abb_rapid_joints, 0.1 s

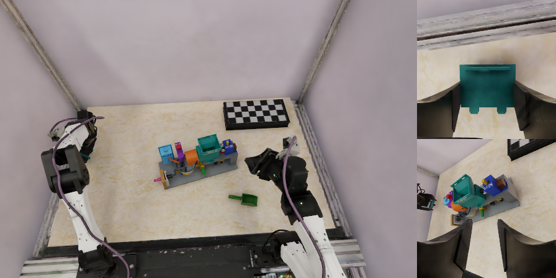R joints 5 38 35 -15 -13 35, 273 -225 239, 89 31 -33, 5 -79 -61, 43. L joints 13 134 108 -49 -38 -65, 465 488 36, 5 64 -77, 99 -13 -4, 77. Camera -131 -43 983, 56 -3 -83, -6 -100 0
T_ROB_R: MoveAbsJ [4.7,38.5,34.9,-15.1,-13.0,34.7], vmax, fine, tool0;
T_ROB_R: g_MoveTo 43.3;
T_ROB_L: MoveAbsJ [12.6,134.3,108.0,-49.4,-37.6,-65.2], vmax, fine, tool0;
T_ROB_L: g_MoveTo 77.3;

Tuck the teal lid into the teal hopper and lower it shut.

T_ROB_R: MoveAbsJ [9.6,39.2,38.8,-17.0,-11.9,51.0], vmax, fine, tool0;
T_ROB_R: g_MoveTo 42.8;
T_ROB_L: MoveAbsJ [13.7,126.4,102.1,-42.3,-30.3,-53.2], vmax, fine, tool0;
T_ROB_L: g_MoveTo 36.0;
